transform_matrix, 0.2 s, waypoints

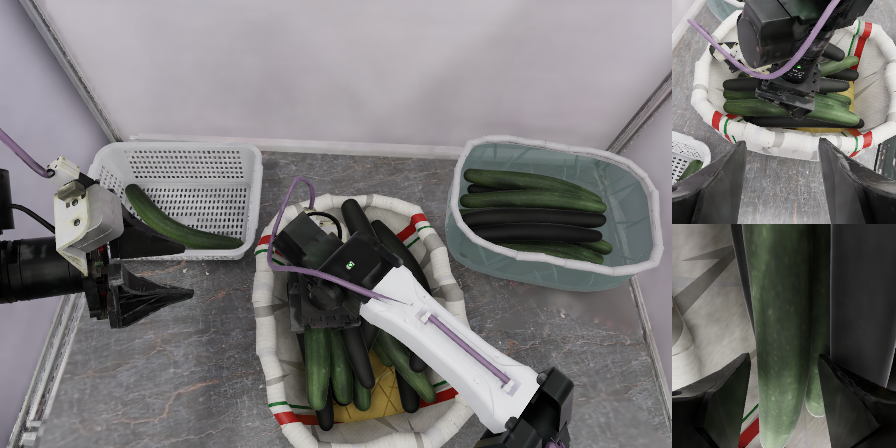R 293 44 169, 20 20 -96, 12 -98 -18, 51. L 279 190 414, 29 -90 -32, -95 -31 2, 53. Camera 70 20 888, 49 -1 -87, 0 -100 1
right matrix: 0.971 0.125 0.202 0.293 0.083 -0.975 0.205 0.044 0.223 -0.182 -0.958 0.169; gripper: 0.051
left matrix: 0.115 -0.949 0.292 0.279 -0.294 -0.313 -0.903 0.190 0.949 0.018 -0.315 0.414; gripper: 0.053

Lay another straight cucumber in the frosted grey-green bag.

right matrix: 0.981 0.126 0.146 0.285 0.099 -0.979 0.180 0.046 0.166 -0.163 -0.973 0.143; gripper: 0.048
left matrix: 0.125 -0.948 0.292 0.279 -0.295 -0.317 -0.901 0.189 0.947 0.026 -0.319 0.414
